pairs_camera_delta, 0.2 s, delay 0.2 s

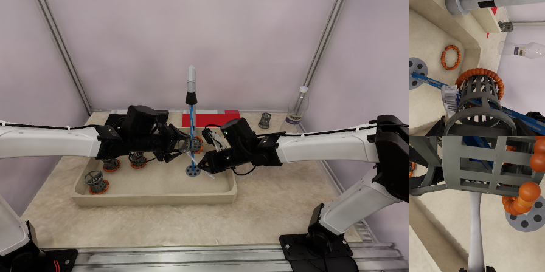R -6 98 659, -73 29 61, 63 -4 77, 12. L -72 28 666, 69 7 72, 44 -83 -34, 58. Camera 638, 2 -75 -66

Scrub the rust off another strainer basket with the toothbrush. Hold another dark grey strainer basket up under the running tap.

R: position x=+8 y=-1 z=-7 rotation rx=-11.6 ry=+4.2 rz=+7.7 grip=-12 | L: position x=+0 y=+0 z=+0 rotation rx=-0.1 ry=+0.1 rz=+0.1 grip=-41
